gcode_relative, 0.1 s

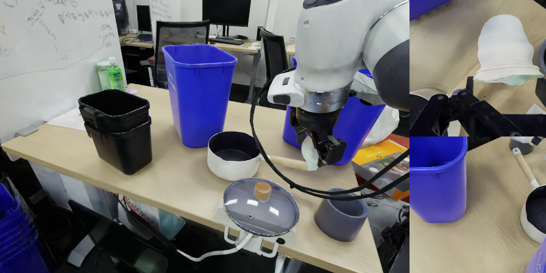R 425 66 158, 2 -39 -92, -93 34 -17, 75. Camera 265 527 459, 65 -54 -54, -62 -78 3

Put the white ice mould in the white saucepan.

G91 G1 X19.3 Y2.5 Z1.1 A1.7 B-1.8 C-8.5 S65.4
